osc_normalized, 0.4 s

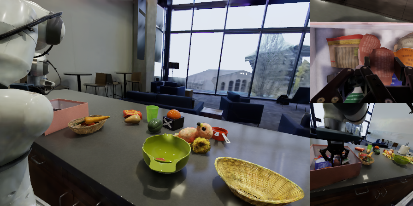R 357 523 84, -16 -4 -99, -10 100 -2, 42. Camera -127 -444 382, 89 39 -23, 41 -91 4

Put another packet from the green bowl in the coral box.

[-0.004, 0.002, -0.044, 0.000, 0.000, 0.000, 0.06]
